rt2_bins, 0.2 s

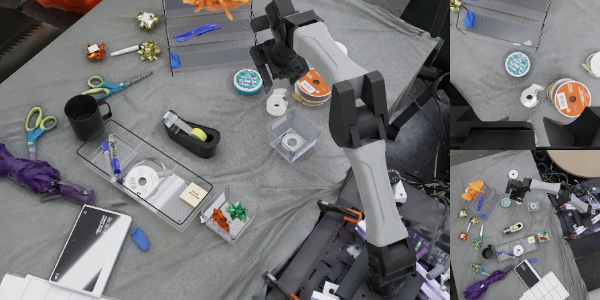R 443 -277 119, 31 -17 -93, -51 -86 -2, 66. Camera 55 479 1151, 32 -43 -85, -80 -59 0

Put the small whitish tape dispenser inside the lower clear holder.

0 131 125 118 129 129 126 28
